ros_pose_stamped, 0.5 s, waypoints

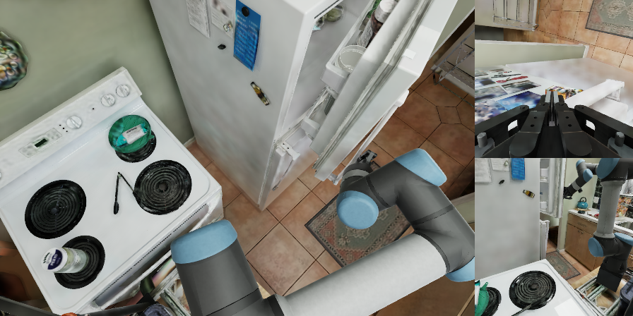R 572 -124 390, 76 -4 -65, -65 3 -76, 1. Camera 139 33 1099, 34 20 -92, 50 -86 0
pose: {position: {x: 0.5723, y: -0.1238, z: 0.3905}, orientation: {x: -0.625, y: 0.658, z: -0.304, w: 0.288}}
gripper: {position: 0.0014}

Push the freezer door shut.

pose: {position: {x: 0.5729, y: -0.0583, z: 0.3916}, orientation: {x: -0.626, y: 0.658, z: -0.305, w: 0.288}}
gripper: {position: 0.0000}
